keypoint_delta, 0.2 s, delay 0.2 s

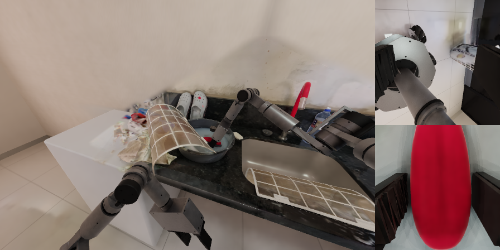R 145 426 553, -27 94 20, 50 -3 86, 55. L 34 519 168, 54 81 -23, 75 -59 -29, 72. Base. Camera 477, 0 50 87, 100 -1 0

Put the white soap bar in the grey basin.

R504484502485497488508499514 L500500500 B500500500
